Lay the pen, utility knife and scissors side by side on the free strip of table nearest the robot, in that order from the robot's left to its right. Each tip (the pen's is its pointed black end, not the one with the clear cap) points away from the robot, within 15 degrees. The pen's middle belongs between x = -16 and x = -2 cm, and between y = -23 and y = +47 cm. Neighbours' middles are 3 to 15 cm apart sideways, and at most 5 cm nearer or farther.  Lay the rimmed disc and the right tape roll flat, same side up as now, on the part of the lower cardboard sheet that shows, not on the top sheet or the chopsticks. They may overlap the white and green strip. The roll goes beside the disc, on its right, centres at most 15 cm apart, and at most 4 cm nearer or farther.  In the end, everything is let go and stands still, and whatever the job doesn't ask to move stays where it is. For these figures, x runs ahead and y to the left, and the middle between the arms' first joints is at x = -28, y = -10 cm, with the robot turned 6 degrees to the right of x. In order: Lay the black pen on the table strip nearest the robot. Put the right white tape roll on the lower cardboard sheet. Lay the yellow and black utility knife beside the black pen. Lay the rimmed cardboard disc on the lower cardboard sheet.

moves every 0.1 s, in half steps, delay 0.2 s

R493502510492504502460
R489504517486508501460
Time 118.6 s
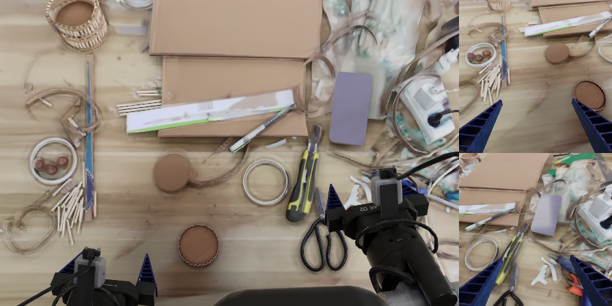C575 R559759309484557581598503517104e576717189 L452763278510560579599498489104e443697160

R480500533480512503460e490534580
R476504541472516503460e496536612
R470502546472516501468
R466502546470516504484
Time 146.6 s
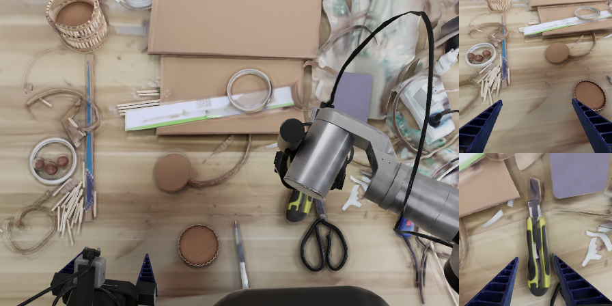C575 R538780314504598517596500473056e588698271 L452763278510560579599498489104e443697160

hold
R504508504
R508516508
R510518509
R506512504
R502510502
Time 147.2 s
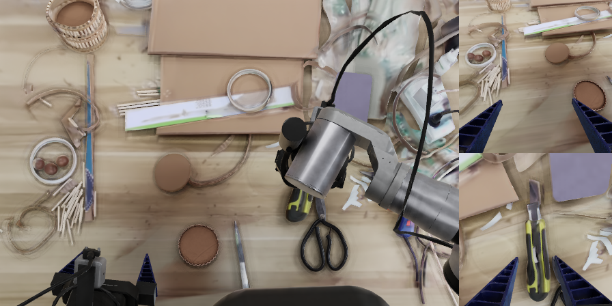C575 R539782316504598518596501473056e588698271 L452763278510560579599498489104e443697160

R500512500
R500514498
R500514498
R500514498
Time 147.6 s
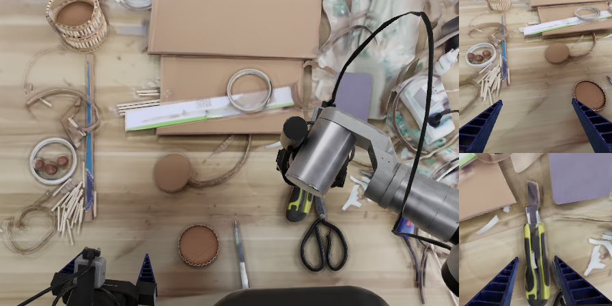C575 R539784316504598518596501473056e587699270 L452763278510560579599498489103e443697160

R500508498
hold
hold
hold
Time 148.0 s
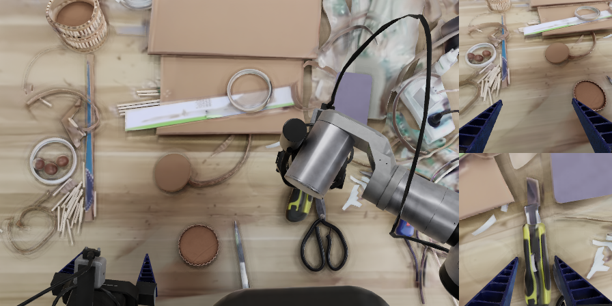C575 R539786316505598517596500473056e586699270 L452763278510560579599498489103e443697160

hold
R500502500500500500460
R500502500500500500460
R500500500500500500460
R500500500500500500465
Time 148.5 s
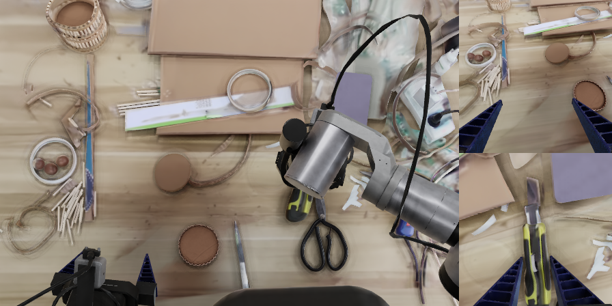C575 R539786316505598517596500473039e586699270 L452763278510560579599498489103e443697160

R500500500500500500465
R500500500500500500465
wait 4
R495498490
R487498481
R483482479500494500490
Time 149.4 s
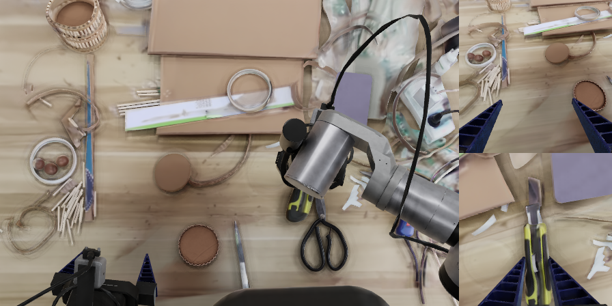C575 R539786316505598517596500473035e586699270 L452763278510560579599498489103e443697160

R483468479500488500490
R478472463500482500490
R473480447500478500490
R480490459500484500490
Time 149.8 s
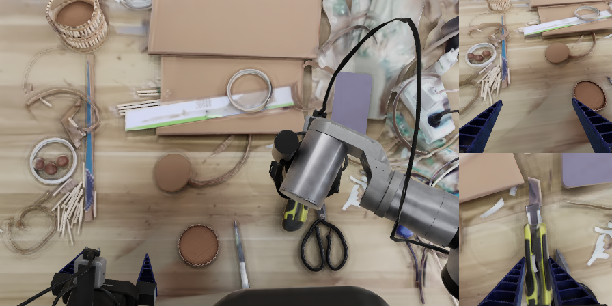C575 R536782311504598517598500479035e587699270 L452763278510560579599498489103e443697160

R484496461500486500490
R479498447500482500490
R480500453500484500490
R478500455500484500490
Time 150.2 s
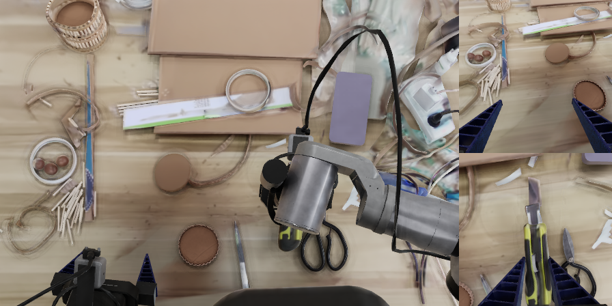C575 R531781303502598518599500490035e588700269 L452763278510560579599498489103e443697160

R473498445500482500490
R477500451498486500490
R482500461500488500490
R484500465500486500490
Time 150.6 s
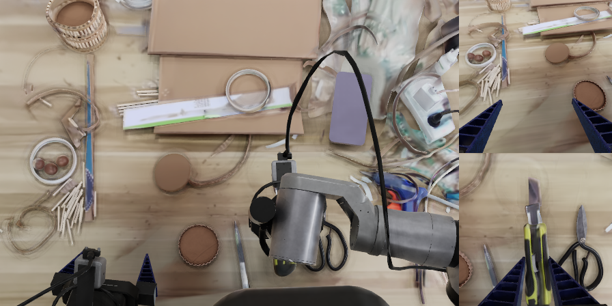C575 R526781290499598517600500504035e588702267 L452763278510560579599498489103e443697160

R482502461498486502490
R485502471500490500490
R491500480500494500490
R495506490
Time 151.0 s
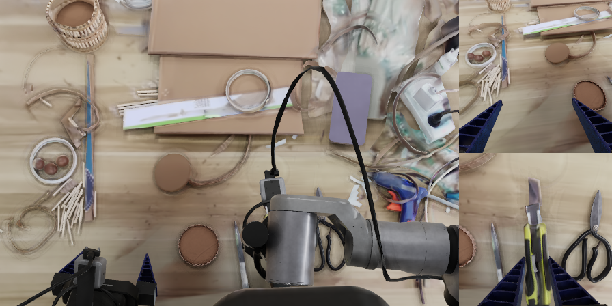C575 R523781283498599517599500513035e587704266 L452763278510560579599498489103e443697160

R498512496
R498514496
R498512496
R498512498500498500490
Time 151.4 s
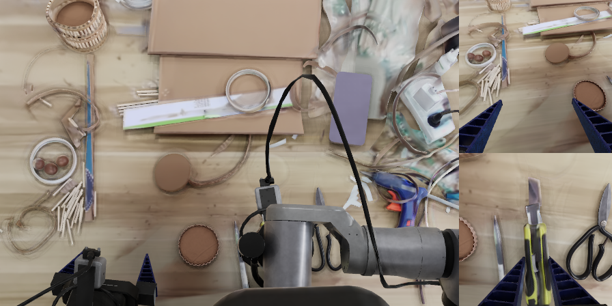C575 R522782281497599517599500515035e586704265 L452763278510560579599498489103e443697160

R498512498
R498512498
R498508498
hold
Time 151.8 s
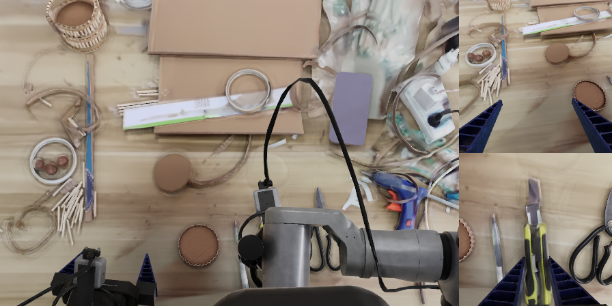C575 R522785280497599517599500516035e585705265 L452763278510560579599498489103e443697160

hold
hold
hold
R500500500500500500515
R500500500500500500515
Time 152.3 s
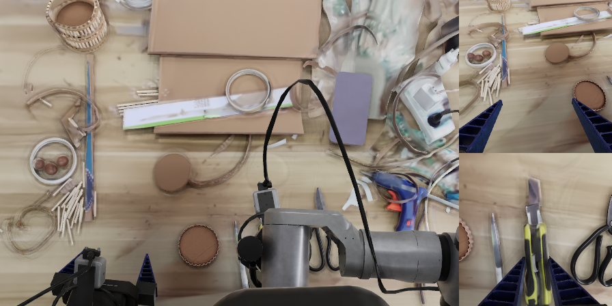C575 R521786280497599517599500516035e585706264 L452763278510560579599498489103e443697160

R500500500500500500513
hold
hold
hold
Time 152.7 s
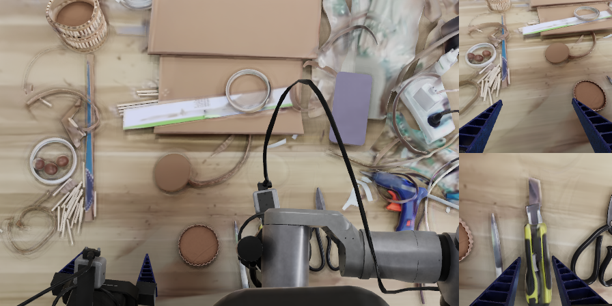C575 R521786280497599517599500516049e585706264 L452763278510560579599498489103e443697160

hold
R502478500
R504458500
R519444511 L512506503496506502500
R533442516 L526512503492510504500
R529454516 L524506505494510504500
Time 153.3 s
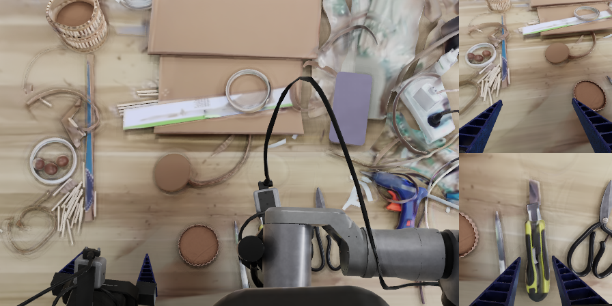C575 R522781280497599516599500516049e587704265 L453764277510561579599498488103e443698161

R537462518 L536510508492514504500e475524527
R553464521e552452509 L550520511486520507500e468536540
R549470523e548454508 L548516510488520505500
R541474518502500500540 L551514513488522505500
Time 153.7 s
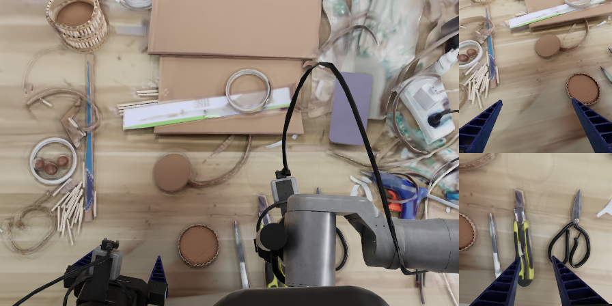C575 R528772282497599516599500516049e593699267 L457766278514566574598500481103e440701164

R543474516502500500540 L561524511482526509500
R529480512500500500540 L543514512488518505500
R510492503500500500521 L543514512490518503500
R502498502500500500509 L554524507484522507500
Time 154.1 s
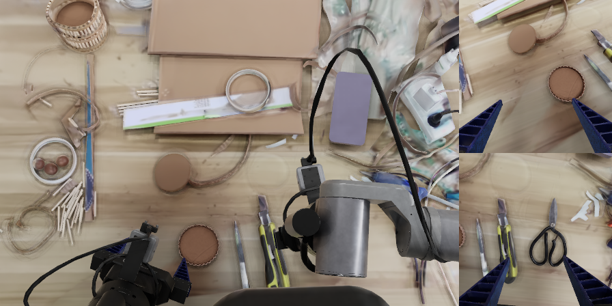C575 R538767286497598517599500516082e602691267 L469771280522576562594502465103e436710175

L546516510488516505500e489532565
Re502486508 L536512510490514505500e483524561
Re503484510 L532518506490516505500
R504498502 L534514508492514504500
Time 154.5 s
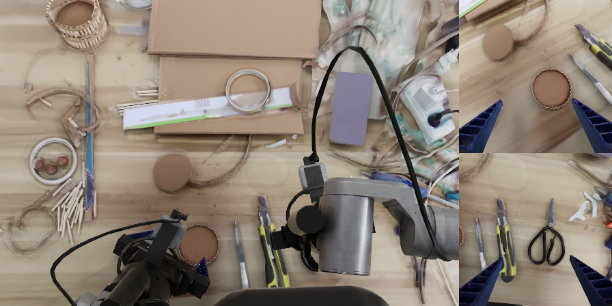C575 R539766286497599517599500516102e603690267 L478774282526581552589501454103e435717187

L526512503492512504500
L520506503494508502500
L512510503496506502500e486504529
L510512501496506502500e481502527
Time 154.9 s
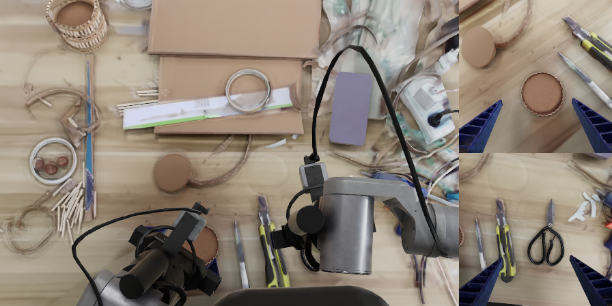C575 R539766287497599517599500516102e603689268 L484777282528586543584501445103e435721197

L504512500498506502500
L504512500498504500500
L504512500496504502500
L504510500
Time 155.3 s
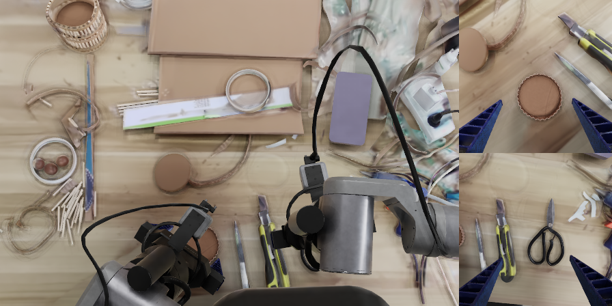C575 R539766287497599517599500516102e603688268 L485779283528587540581500442103e433722201

Re502490506 L506508500498504500500
Re502490506 L504506498e491500512
Le491498510
hold
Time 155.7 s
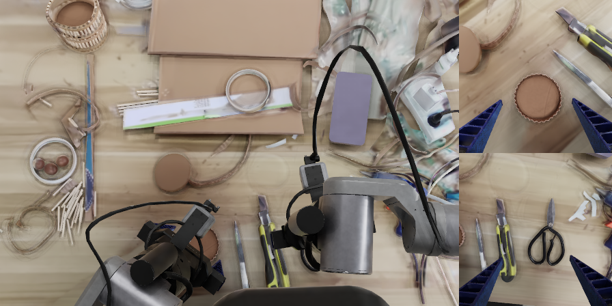C575 R539766287497599517599500516102e603688268 L486782283529588537580500440103e433722203

hold
hold
L502504500
L504508502
L504510502
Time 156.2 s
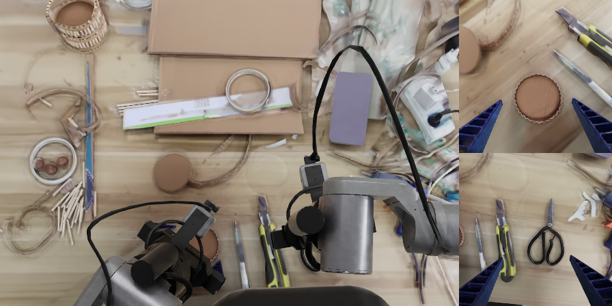C575 R539766287497599517599500516102e603687269 L486782283529588537580500440103e432722204

L504508502
L500508500
L500510500
L500512500
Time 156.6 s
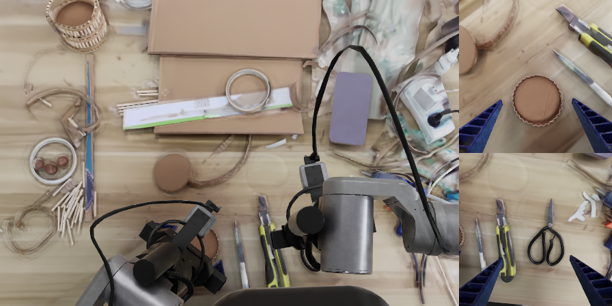C575 R539766287497599517599500516102e603687269 L487784283529588537580499440103e432722204

L500508500
L500506500e492498508
L500506500e492498508
L500508500
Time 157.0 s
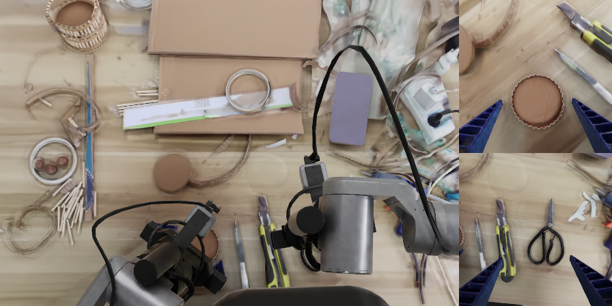C575 R539766287497599517599500516102e603687269 L487785283529588537580499440103e432722204

L502506500
L500506500
L500506500
L500508500
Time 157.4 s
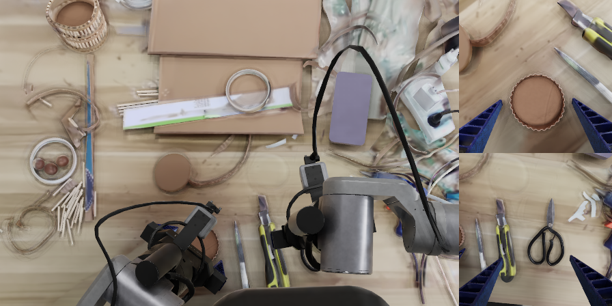C575 R539766287497599517599500516102e603687269 L487787283529588537580499440103e431722205

L500508498
L500500500
L500500500500500500500
hold
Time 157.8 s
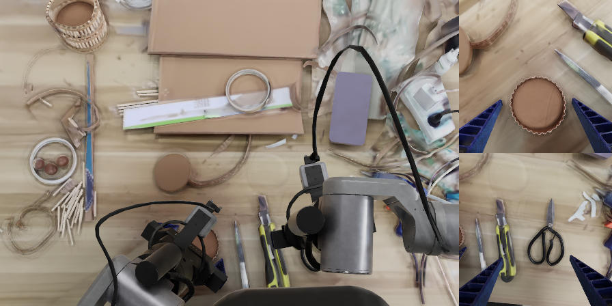C575 R539766287497599517599500516102e603687269 L487787284529588538580500440103e431722205

hold
hold
hold
L498502500500500500460
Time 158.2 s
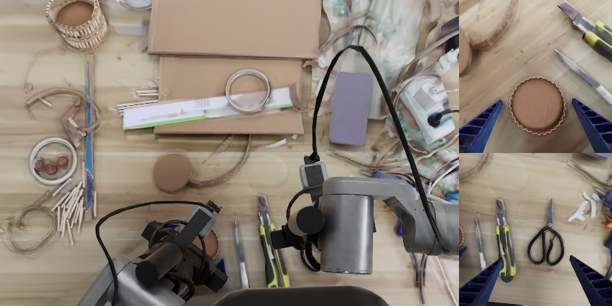C575 R539766287497599517599500516102e603687269 L487787284529588538580499440103e431722205

L498500500500500500460
L498500498500500500460
L500500498500500500460
L500500500500500500460
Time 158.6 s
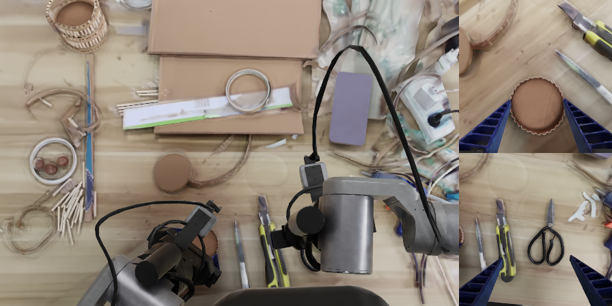C575 R539766287497599517599500516102e603687269 L487787284529588538580500440076e431722205

L500500500500500500460
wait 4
L500476504500498500490
L500452508500496500490
L502436538502490498490
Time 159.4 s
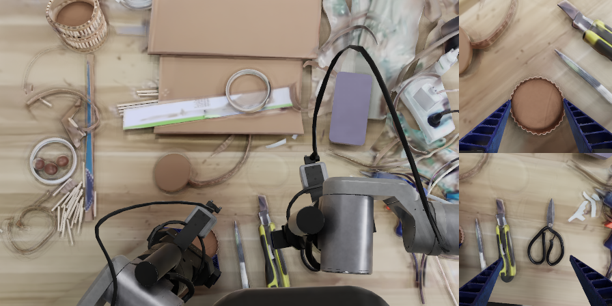C575 R539766287497599517599500516102e603687269 L487787283529588538580500440076e432722205

L501438560502486498490
L500458574502486500490
L500480576502488500490
L499492552500492500490e497498552
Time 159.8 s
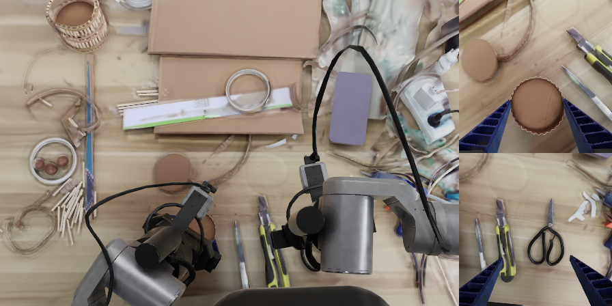C575 R539766287497599517599500516102e603687269 L486776291526588539584500446076e434724212

L497496550500490500490e493494552
L497500564500490500490
L499498552502492498490
L497496554502492500490
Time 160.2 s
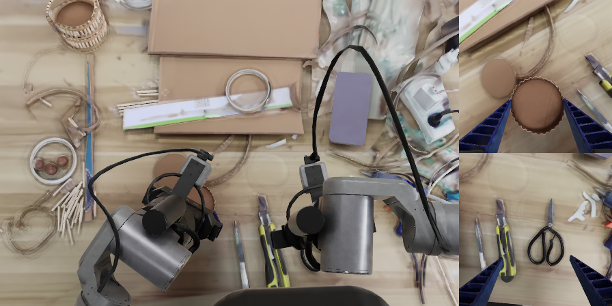C575 R539766287497599517599500516102e603687269 L485775303522588541588500453076e436724223

L497498566500490500490e505488560
L499496554500492500490e495486554
L495498552502492502490
L499500564500490500490
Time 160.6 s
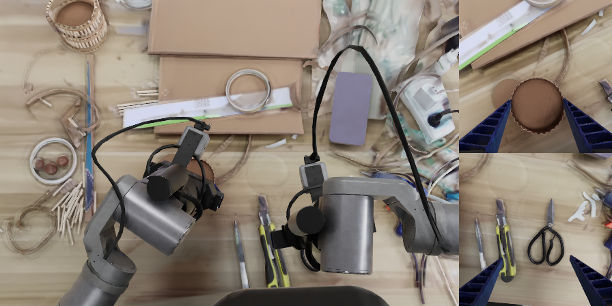C575 R539766287497599517599500516102e603687269 L485775313521588542591499458076e438723232

L499496554500492498490
L499496552500490498490e502480546
L499498564500488500490e505474556
L497496554502494502490
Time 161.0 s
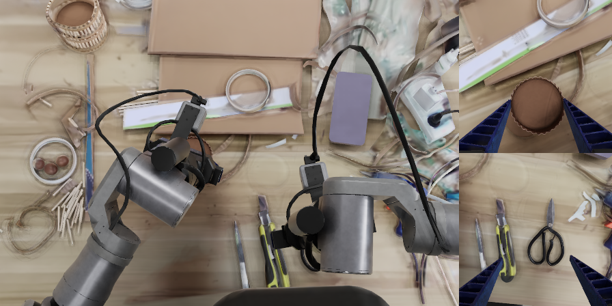C575 R539766287497599517599500516102e603687269 L484775325517588543594499465076e440720242

L501498550502492500490
L499498564500488498490
L499494554500492500490e508472546
L499496552500492500490e506468546
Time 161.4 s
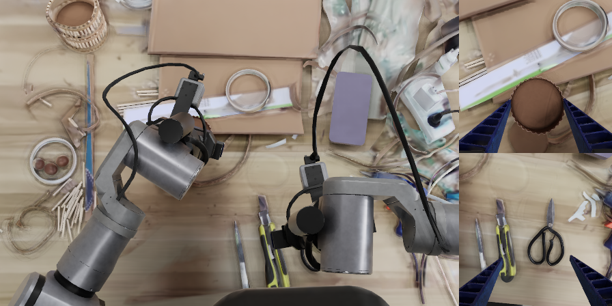C575 R539766287497599517599500516102e603687269 L483775335514589544595500470076e442717250

L497500564502490502490
L497498550502492500490
L500500542500492500490
L498504544500492500490
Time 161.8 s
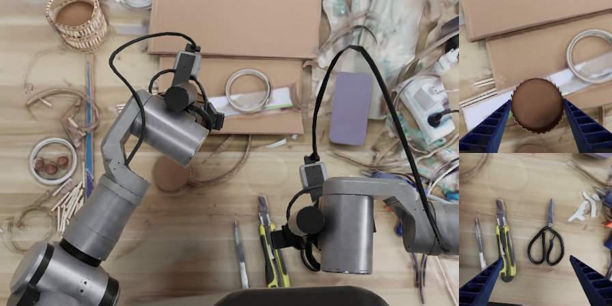C575 R539766287497599517599500516102e603687269 L483775348510588546598500478076e446710261

L502500542500492498490e516464537
L498502532500494500490e510466533
L495498524
L499506512500498500490
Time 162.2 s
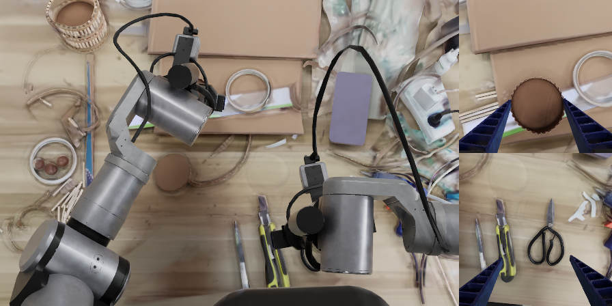C575 R539766287497599517599500516102e603687269 L482776356508589546599499484076e450704267

L504512506500496498490
L506512504
L502510506
L502508508502498500490
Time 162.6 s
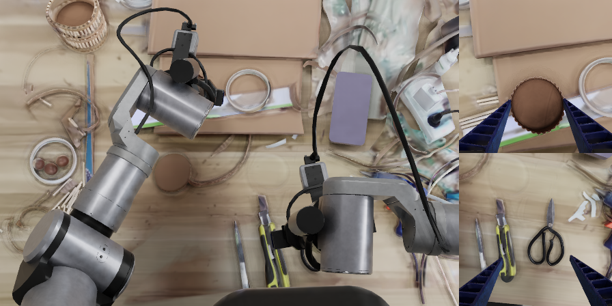C575 R539766287497599517599500516102e603687269 L482777358507589546599500485076e452702270

L504506506e501486510
L504506506500498500490e501484512
L496506506
L502502502
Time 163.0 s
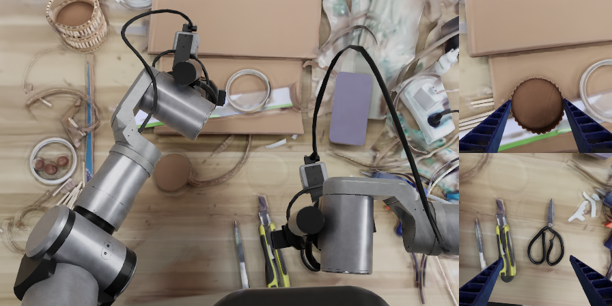C575 R539766287497599517599500516102e603687269 L482780359507589546599499487076e453701271

L506500502
L506498502
L506498502
L504498502
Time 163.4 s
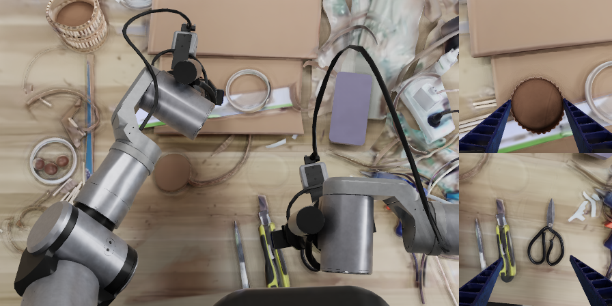C575 R539766287497599517599500516102e603687269 L481781359506589546599500488076e453699271

L504498502
L504498502
hold
hold
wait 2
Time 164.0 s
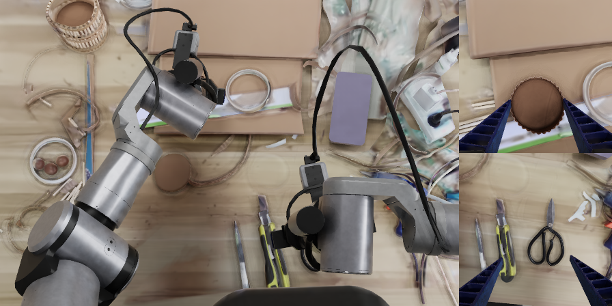C575 R539766287497599517599500516102e603687269 L482781360506589546599500487076e454699272

L500500500500500500516
L500500500500500500516
L500500500500500500513
hold
hold
